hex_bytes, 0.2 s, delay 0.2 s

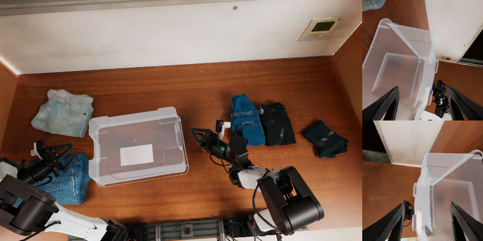R 40 802 280, -81 16 57, 22 97 4, 55. L -413 802 211, 66 32 68, 18 -95 27, 61. Camera 955, -1 92 38, 100 1 0

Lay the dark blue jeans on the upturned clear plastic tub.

91785371472A8A18AB6E382A7546B48C78CC759606
